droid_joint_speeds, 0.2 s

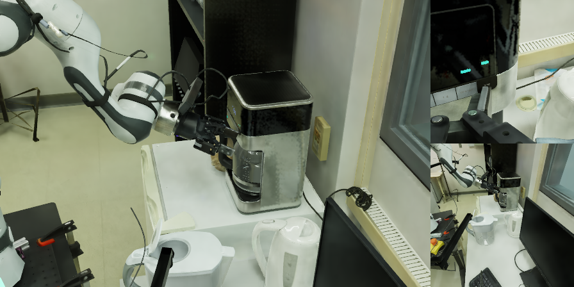R joints 18 8 -11 -132 -120 138 -33, 652 -22 257, 80 -50 -34, -53 -85 0, 84. Camera 130 -1089 1005, 34 78 -53, 92 -40 0

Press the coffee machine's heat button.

[0.08, -0.48, 0.08, -0.35, 0.26, -0.09, -0.26, 0.05]
